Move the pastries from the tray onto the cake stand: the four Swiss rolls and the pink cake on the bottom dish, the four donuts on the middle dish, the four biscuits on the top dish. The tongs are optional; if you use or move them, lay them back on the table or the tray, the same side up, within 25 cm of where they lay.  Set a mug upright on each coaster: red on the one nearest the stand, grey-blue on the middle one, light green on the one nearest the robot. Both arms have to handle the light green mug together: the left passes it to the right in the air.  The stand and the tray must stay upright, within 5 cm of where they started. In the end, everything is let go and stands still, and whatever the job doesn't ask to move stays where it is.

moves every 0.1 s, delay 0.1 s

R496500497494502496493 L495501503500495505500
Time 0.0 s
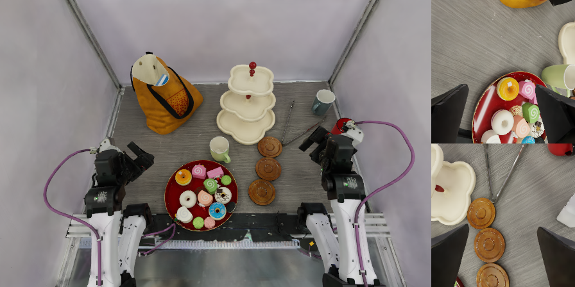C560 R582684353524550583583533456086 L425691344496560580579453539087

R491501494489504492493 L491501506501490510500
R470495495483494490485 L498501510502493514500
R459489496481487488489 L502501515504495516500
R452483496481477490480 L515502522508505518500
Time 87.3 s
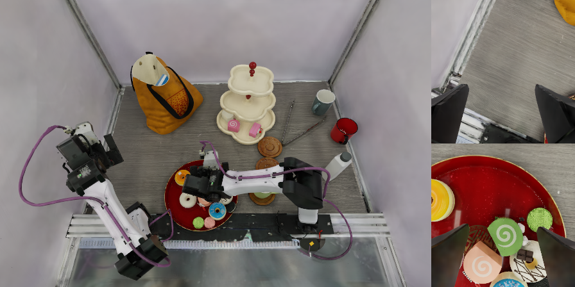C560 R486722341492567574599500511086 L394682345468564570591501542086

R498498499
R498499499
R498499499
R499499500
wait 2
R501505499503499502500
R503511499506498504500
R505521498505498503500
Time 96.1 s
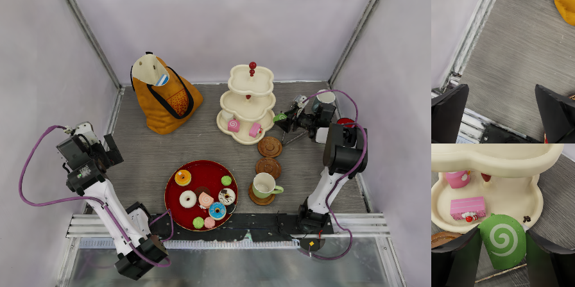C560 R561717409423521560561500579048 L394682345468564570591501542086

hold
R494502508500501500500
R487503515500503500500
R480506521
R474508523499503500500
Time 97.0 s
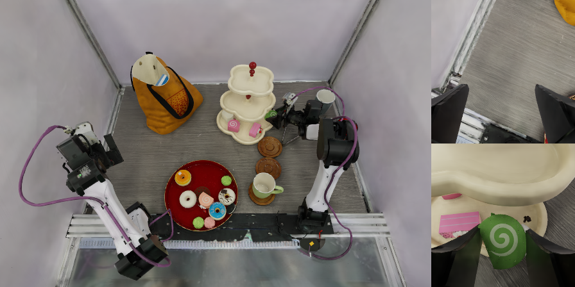C560 R551721418422520559560498580048 L394682345468564570591501542086

R488516512499503501500
R491517510499503500500
R492514508499503500500
R492512507
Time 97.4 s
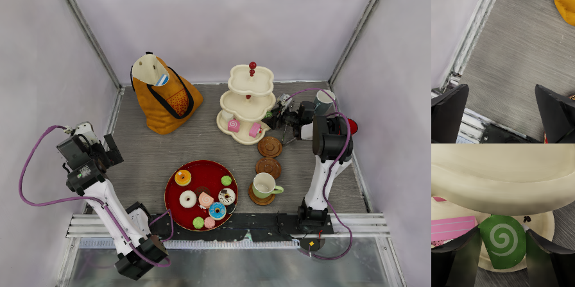C560 R548728420422521559560499580048 L394682345468564570591501542086

R493507506
R495503504
R497499504
R497498504
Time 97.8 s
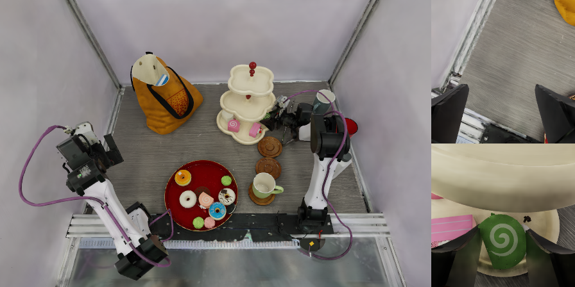C560 R547730420422521559560499580048 L394682345468564570591501542086

R497498503
R497499503
R497499502498502501524
R498499502499501500524
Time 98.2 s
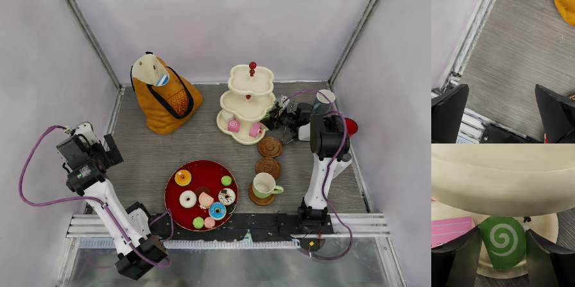C560 R547730421423521560561499579052 L394682345468564570591501542086

R499499501499501500519
hold
hold
hold
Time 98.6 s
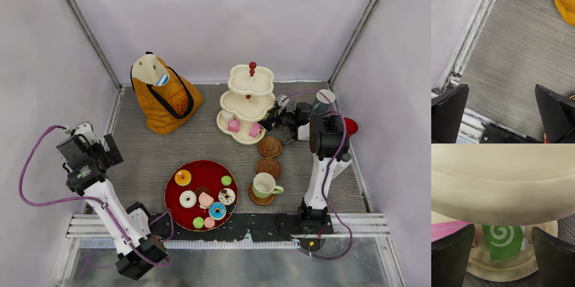C560 R547730422423521561562499578071 L394682345468564570591501542086

hold
hold
hold
hold
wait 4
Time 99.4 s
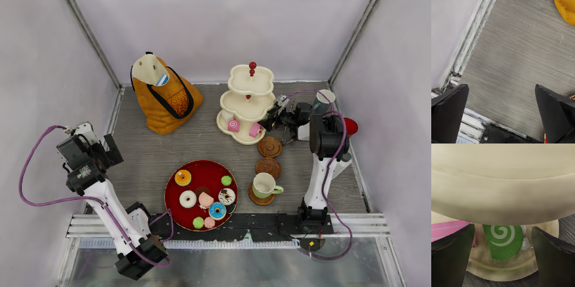C560 R547730421423521561562500578071 L394682345468564570591501542086

hold
R505494494 L511504499500510500500
R510489488499498500500 L523508498500520500500
R515483483 L539514494501533500500
R519478479 L552524490500542499500
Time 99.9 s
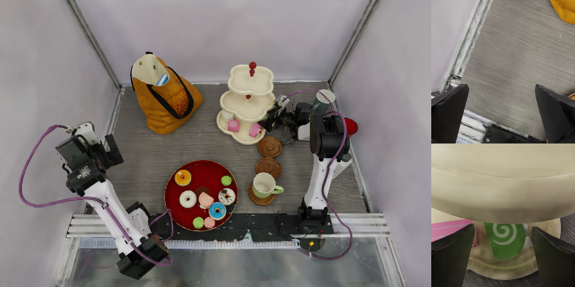C560 R547728419423522560562502579071 L396682345474563573595502532086

R526474477499498500500 L561528486500547498500
R528473473 L565529485500550498500
R527476472496499499500 L566529486500550497500
R524479472495500498500 L565530485500549496500
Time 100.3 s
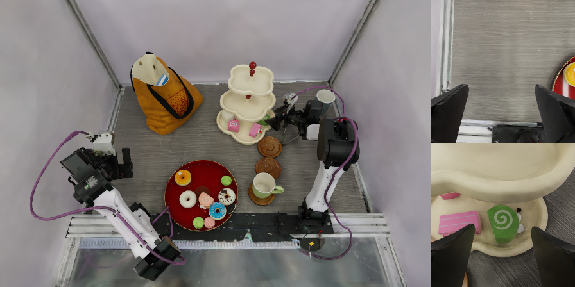C560 R556718415424522561563501578071 L410689340503562578600505492086

R518485470491503495500 L564528484501548496500
R514491468487506492500 L563526484501547496500
R516489456484512490506 L564525485501547495500
R522486447483518489506 L564523485501546494500
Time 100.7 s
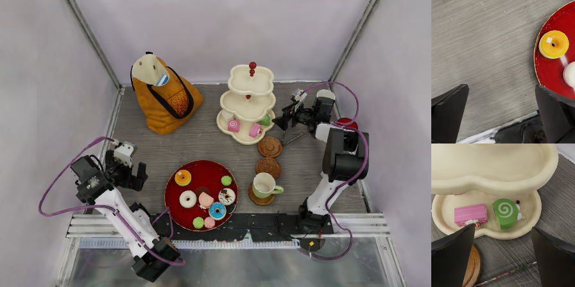C560 R560709407428530563566502575073 L424697337534564569587506451086

R527484434482523489508 L562522485501544494500
R532482428483526490500 L560521485501542494500
R534487424482528492506 L558520486502542494500
R534492422481529495500 L556518488503540494500
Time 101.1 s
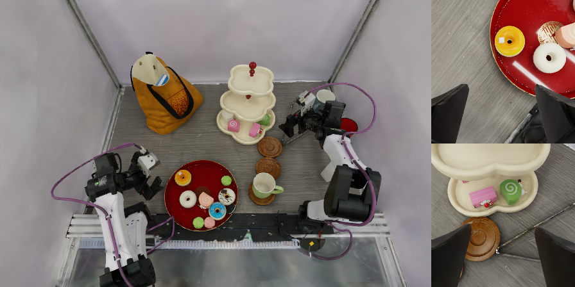C560 R566696388447541574581498559081 L442704333563563545554506416086

R532497423480529498500 L556518488502540494500
R530499425480528499500 L557519487501541494500
R527500428480526501500 L557521486499542494500
R526496432481525501500 L556522484499542495500
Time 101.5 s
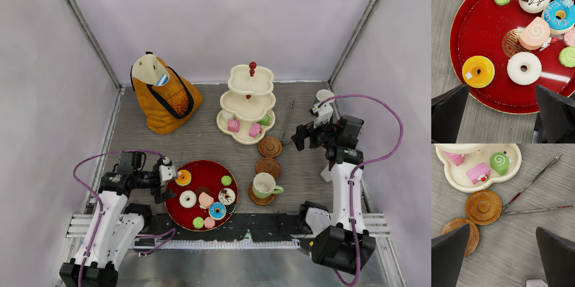C560 R575688366469550581593499536083 L458710328578561514511508401086

R524489441485523501500 L554522482499542495500
R521485449489520501500 L552521479500543494500
R518488463492516501500 L545518479499538494500
R516490475495512500500 L539514480498534495500
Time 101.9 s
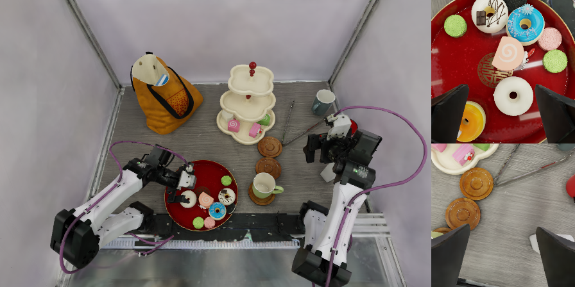C560 R582680349489555583599499513083 L472721323575563477470501405086

R510496487496506500500 L531504485498526494500
R505500494497502500500 L526496489499520493500
R501501499 L517494491498512494500
R501499501 L510493489497508495500
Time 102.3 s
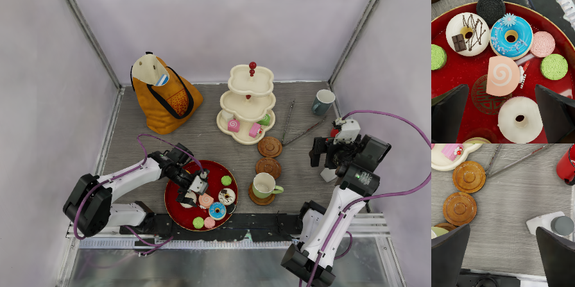C560 R584680346494558581600500507083 L479724321568563462451500413086

R502498502 L506492490497505496500
R503498502 L505491490496505496500
R503498503 L505491490496504496500
R502498503 L505492490496504496500
